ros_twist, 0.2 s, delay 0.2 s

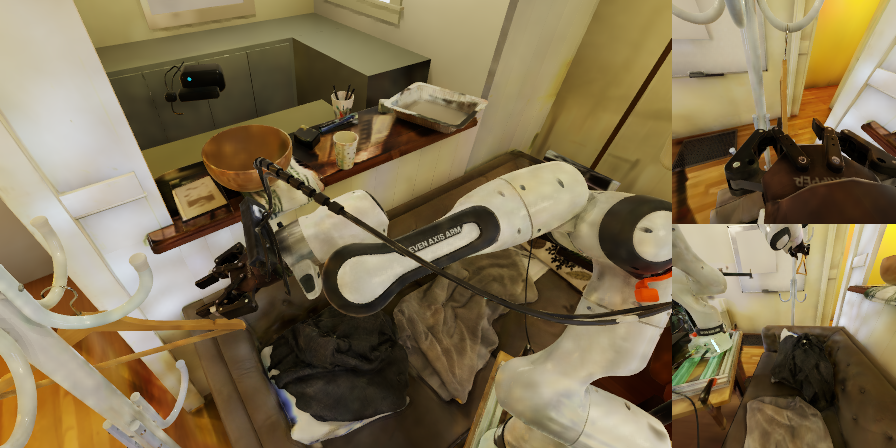R 613 249 536, 57 72 -39, 79 -62 2, 57. Camera 222 404 1045, 41 -60 -69, -82 -57 0

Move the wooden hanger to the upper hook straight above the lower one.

twist: {linear: {x: -0.014, y: -0.025, z: 0.008}, angular: {x: 0.00, y: 0.00, z: 0.00}}
gripper: {position: 0.058}
